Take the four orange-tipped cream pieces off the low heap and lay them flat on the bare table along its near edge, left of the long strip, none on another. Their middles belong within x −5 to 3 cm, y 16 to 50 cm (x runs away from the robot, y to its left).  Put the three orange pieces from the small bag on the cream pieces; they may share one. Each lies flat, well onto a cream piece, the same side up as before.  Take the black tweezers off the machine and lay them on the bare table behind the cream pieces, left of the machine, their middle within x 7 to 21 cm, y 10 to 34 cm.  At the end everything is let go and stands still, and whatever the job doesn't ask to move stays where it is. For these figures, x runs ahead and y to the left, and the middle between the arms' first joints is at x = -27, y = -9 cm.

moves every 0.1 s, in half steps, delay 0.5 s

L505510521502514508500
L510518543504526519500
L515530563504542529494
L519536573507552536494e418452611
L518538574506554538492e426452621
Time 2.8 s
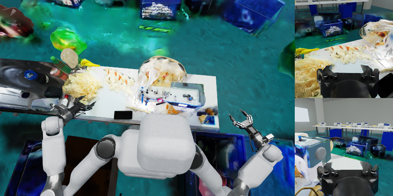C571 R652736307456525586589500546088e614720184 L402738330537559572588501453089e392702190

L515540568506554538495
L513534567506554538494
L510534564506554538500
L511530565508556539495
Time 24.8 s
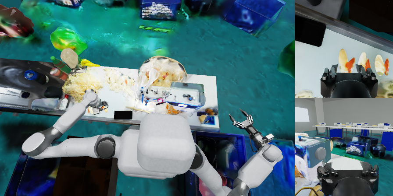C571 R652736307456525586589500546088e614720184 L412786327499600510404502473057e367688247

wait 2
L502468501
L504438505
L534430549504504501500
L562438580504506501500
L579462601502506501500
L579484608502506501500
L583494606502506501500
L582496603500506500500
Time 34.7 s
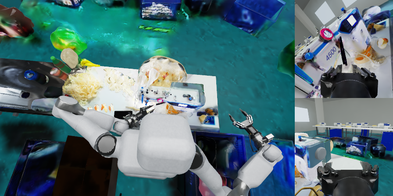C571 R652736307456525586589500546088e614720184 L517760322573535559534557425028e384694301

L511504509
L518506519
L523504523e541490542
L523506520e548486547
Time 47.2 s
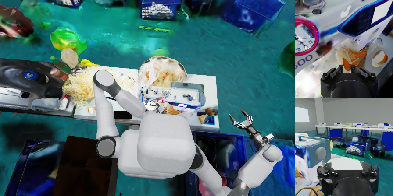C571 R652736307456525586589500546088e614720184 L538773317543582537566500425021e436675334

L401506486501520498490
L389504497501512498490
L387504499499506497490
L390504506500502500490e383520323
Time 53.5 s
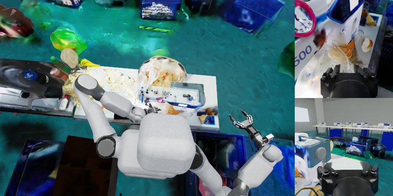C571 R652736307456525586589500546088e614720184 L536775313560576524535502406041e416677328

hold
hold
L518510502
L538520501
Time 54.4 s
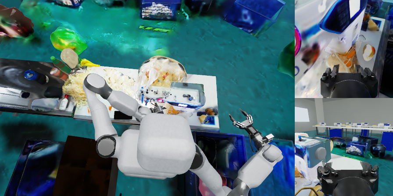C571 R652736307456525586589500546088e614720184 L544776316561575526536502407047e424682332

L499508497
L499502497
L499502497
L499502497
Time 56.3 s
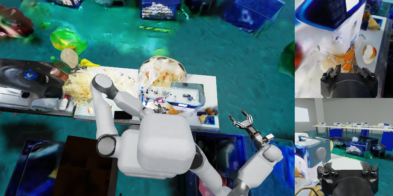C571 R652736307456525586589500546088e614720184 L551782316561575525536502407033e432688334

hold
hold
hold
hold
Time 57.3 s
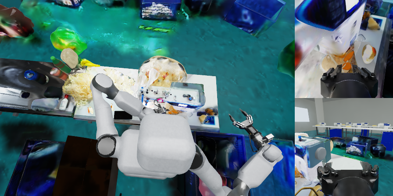C571 R652736307456525586589500546088e614720184 L550782315561575525536502407030e431686334

L367498486499508502490
L375498489501510498490e343484354
L382504496500508500490e360498336
L392502502498504499490
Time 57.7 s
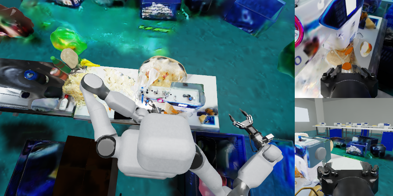C571 R652736307456525586589500546088e614720184 L540775313560576524535502406030e421680331

L402500506499502497490
L407502512501500498490
L423502514
L438500516
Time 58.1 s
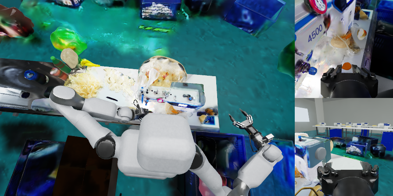C571 R652736307456525586589500546088e614720184 L515773309563576518525503403030e390672308

L441498516
L436498517
L415498522
L393502522
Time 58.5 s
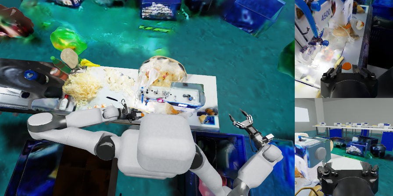C571 R652736307456525586589500546088e614720184 L492774308564575514520502402030e370680268

L373504528
L364506527
L360506529
L361506527
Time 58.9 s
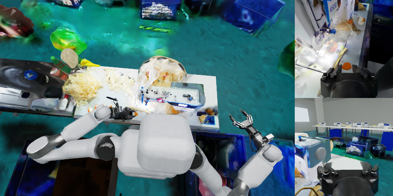C571 R652736307456525586589500546088e614720184 L481774310564575514520502402030e367695242

L360506526
L361508525
L361508525
L361506525
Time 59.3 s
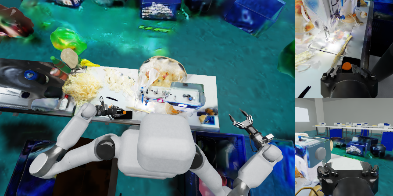C571 R652736307456525586589500546088e614720184 L455774314565575514520502402030e373702222

L369506523
L376510523e482466541
L412520516e483462539
L443534505
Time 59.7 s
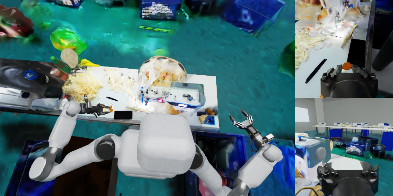C571 R652736307456525586589500546088e614720184 L428775318565575515520502402030e373701220

L474540499
L487542498
L497526498498500499514
L499510497498500499511e496488509
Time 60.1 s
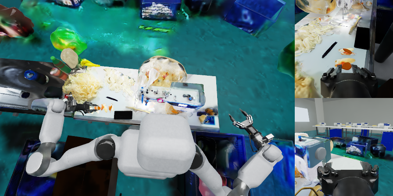C571 R652736307456525586589500546088e614720184 L404776322565574516521503402030e371697226

L500502500500500500508e499490504
hold
hold
hold
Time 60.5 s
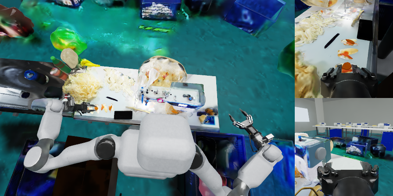C571 R652736307456525586589500546088e614720184 L398783323564575516522502402031e369694230

hold
hold
hold
hold
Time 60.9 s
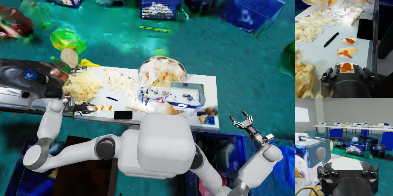C571 R652736307456525586589500546088e614720184 L398784323565575516522502402039e369693231

hold
L508470498500500500495
L517442497500500500495
L564446495502500501494
L608464486
L637480476e508486470
L638492474e505480482
L638498470
L640498471
L640500471
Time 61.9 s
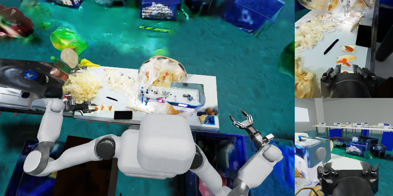C571 R652736307456525586589500546088e614720184 L406776322563576516523502403034e370694226

L641500469
L641498469
L641496469
L638496470499506497500
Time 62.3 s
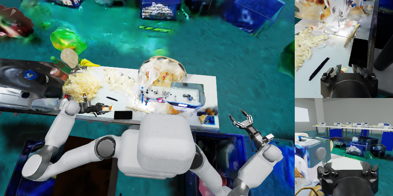C571 R652736307456525586589500546088e614720184 L433774319563576517523503403033e371692222

L633496471498506499500
L615496472
L603496473
L592500478498502499500
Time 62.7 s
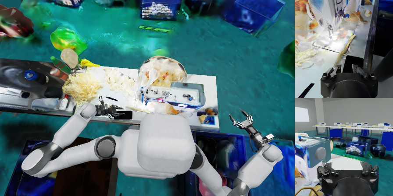C571 R652736307456525586589500546088e614720184 L460774315563576518524503403033e370691229

L588502480497500501500
L589502483496498502500
L593500488499498502500
L598500491499496502500
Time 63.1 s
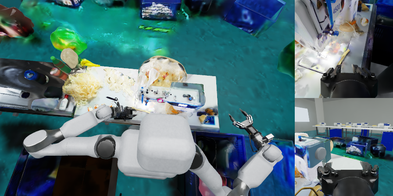C571 R652736307456525586589500546088e614720184 L485773312564575517523503403033e367686254

L601500493498494503500
L618500500e634520652
L631502506e652520636
L633508514501510498511
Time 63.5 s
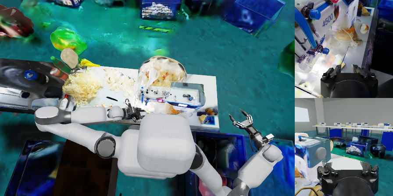C571 R652736307456525586589500546088e614720184 L504773311563575519526502404033e375682285

L631510520502516497511
L603510523502514497512
L574508519502510497507
L535506512e540488515
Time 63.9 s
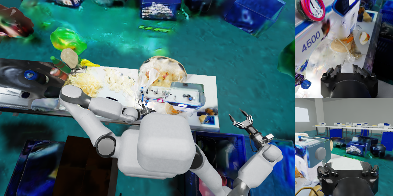C571 R652736307456525586589500546088e614720184 L526773310561577521530502405033e398685316

L511502505e519484508
L499504502
hold
hold
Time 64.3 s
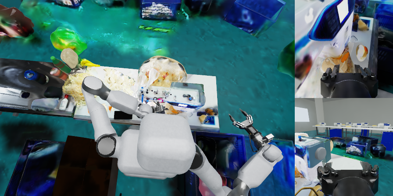C571 R652736307456525586589500546088e614720184 L549775313564575515521502402045e420688330

hold
hold
hold
hold
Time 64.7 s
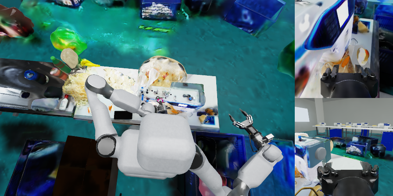C571 R652736307456525586589500546088e614720184 L552775314565575515520503402048e425687332

L512510503
L524520507
L523524508
L517524507e526502508
L509524504e520498506
L502522501
L500512500500500500492
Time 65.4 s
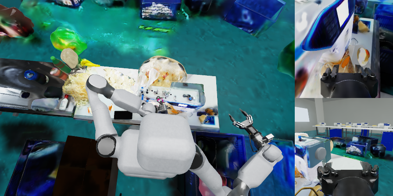C571 R652736307456525586589500546088e614720184 L554777315565575515520502402048e426687333

L502506494499500502492
L503500492500502500484
L502500494500502500488
L501500496500500500487
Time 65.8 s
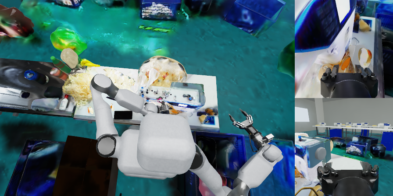C571 R652736307456525586589500546088e614720184 L557781316565575515520502402048e431689334

L501500496500500500492e508490503
L500500493500500500490e508490503
L499500497500500500493
L499500497500500500488
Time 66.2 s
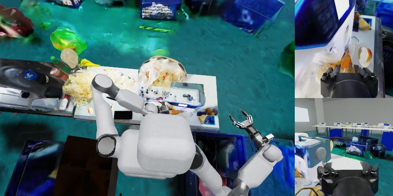C571 R652736307456525586589500546088e614720184 L557782315565575515519502402035e432689335

L499500497500500500490
L499500497500500500491
L498500499500500500492
L500500500500500500492
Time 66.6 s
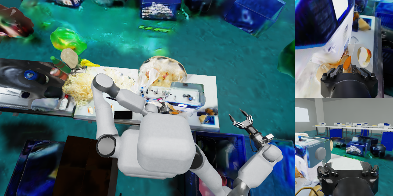C571 R652736307456525586589500546088e614720184 L557782315565575515520502402022e433688335

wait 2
L486478496
L473456494
L441454494502494501490
L415464491501488503490
L387480482498486503490
L372488482498486503490
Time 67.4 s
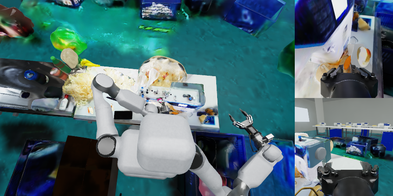C571 R652736307456525586589500546088e614720184 L557782314565575515520502402020e433688335

L369494484499494502490
L371496483e347482376
L380500492500504500490e358486356
L394502494498508499490
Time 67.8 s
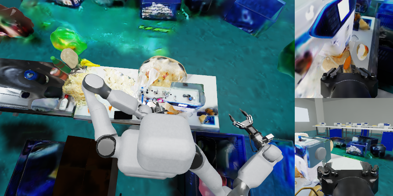C571 R652736307456525586589500546088e614720184 L543774312563576518525502403020e419682329

L403502505500508500490
L412502509500506500490
L419502513501506498490
L422502515501506498490
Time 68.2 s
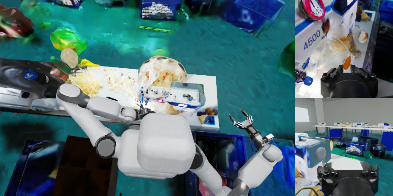C571 R652736307456525586589500546088e614720184 L518773309562576519527503404020e392678309

L426504518500506500490
L430502518500508500490
L423502521502508501490
L418500525503508499490
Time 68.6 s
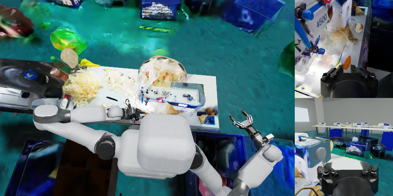C571 R652736307456525586589500546088e614720184 L499773308565575513518502402020e373678279

L402500528503510499490
L385504531502512501490
L373506538502510501490
L366506538502510501490
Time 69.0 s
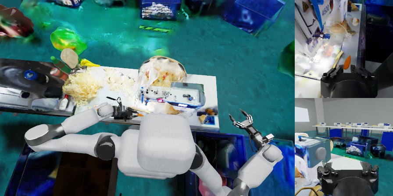C571 R652736307456525586589500546088e614720184 L486774308566575508511501401020e367685257

L362508540502508501490
L362508540501508503490
L363508538499508502490
L365506540499510502490
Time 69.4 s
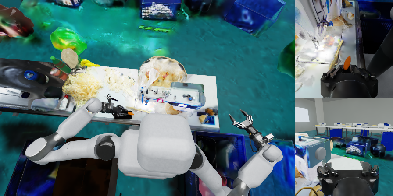C571 R652736307456525586589500546088e614720184 L464774312567575500498502400020e368695240

L370510536501508503490
L378512531501506503490
L413524521499504502490
L445534514e499472548
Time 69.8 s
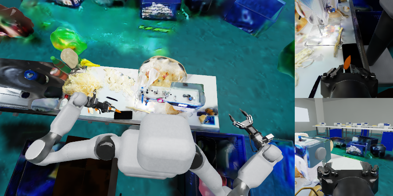C571 R652736307456525586589500546088e614720184 L438775318566574494488502401020e368695240

L473540501
L484542499496500502490
L494524498497502501514
L497510498499500502512
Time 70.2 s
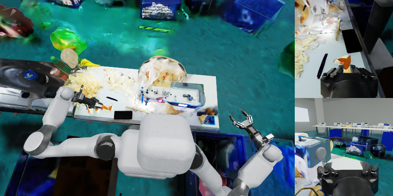C571 R652736307456525586589500546088e614720184 L414776324566575490481503402020e367690248

L498502499500500500509
hold
hold
hold
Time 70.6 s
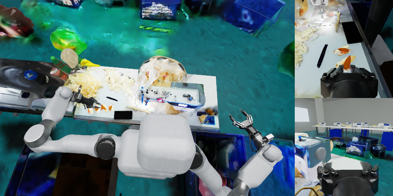C571 R652736307456525586589500546088e614720184 L409783326565575488480502402020e367686255

hold
hold
hold
hold
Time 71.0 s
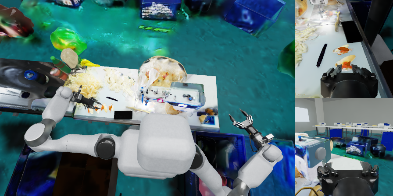C571 R652736307456525586589500546088e614720184 L409784326565575488480502402030e367686256

hold
L489476502501500503500
L478452504
L478436514506500509512
L484434513508500517512
L498446511508502513513
L503462509508502510508
L500474500504502512511
L501472498504502512508
L501468498504502515514
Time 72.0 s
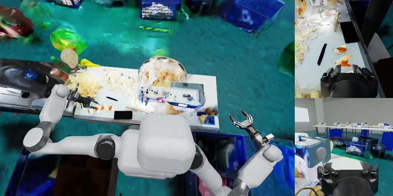C571 R652736307456525586589500546088e614720184 L404775325560579487479500402036e367687251

L501468496503502517510
L502466497505504518515
L501464498505504518511
L501462498505504518516
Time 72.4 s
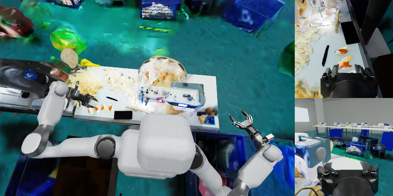C571 R652736307456525586589500546088e614720184 L404768327554584490478502403048e367688247

L501464496505504521512
L502478497502502511507
L503490499
hold
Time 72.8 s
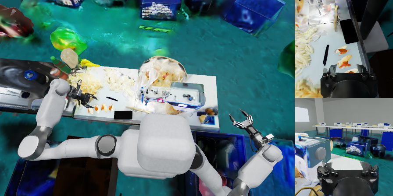C571 R652736307456525586589500546088e614720184 L405761326542590491476502403066e367683244

L497498501
hold
hold
hold
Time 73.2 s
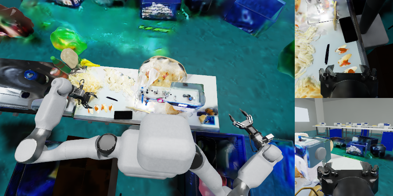C571 R652736307456525586589500546088e614720184 L406756326533594495474504404080e367680242

hold
hold
hold
hold
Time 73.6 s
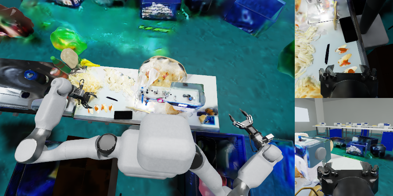C571 R652736307456525586589500546088e614720184 L405756326533594495474503403080e367680242

hold
hold
hold
hold
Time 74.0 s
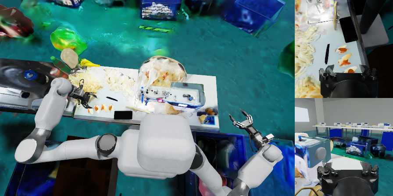C571 R652736307456525586589500546088e614720184 L405756326533594495474503403080e367680242

hold
hold
hold
hold
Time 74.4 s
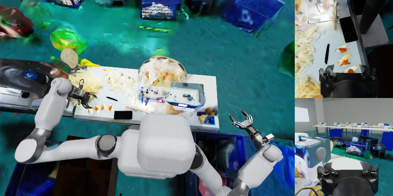C571 R652736307456525586589500546088e614720184 L405756326533594495475503403080e367680242

done
